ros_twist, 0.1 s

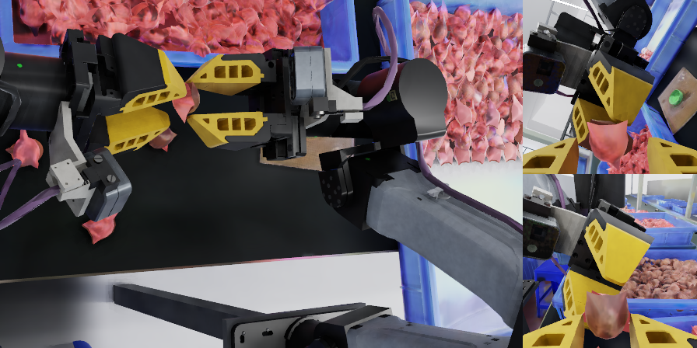R 263 -14 211, 0 100 0, 100 0 -1, 23. L 257 20 212, -3 -100 0, -46 1 -89, 37. Camera 158 209 708, 7 -49 -87, -4 -87 49

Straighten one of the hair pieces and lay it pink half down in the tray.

right_twist: {linear: {x: 0.000, y: 0.000, z: 0.000}, angular: {x: 0.00, y: 0.00, z: 0.00}}
right_gripper: {position: 0.019}
left_twist: {linear: {x: -0.001, y: -0.008, z: 0.001}, angular: {x: 0.00, y: 0.00, z: 0.00}}
left_gripper: {position: 0.037}
